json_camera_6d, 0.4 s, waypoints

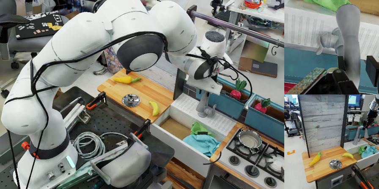R 279 -9 1231, 8 56 82, -89 -32 31, 29. Camera 1061, 0 -71 -70
{"arm": {"position": [0.279, -0.009, 1.231], "rotation": [-0.439, 0.761, -0.477, -0.894, -0.320, 0.312], "gripper": 0.029}}

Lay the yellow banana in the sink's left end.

{"arm": {"position": [0.249, -0.021, 1.183], "rotation": [-0.332, 0.773, -0.541, -0.941, -0.231, 0.248], "gripper": 0.055}}
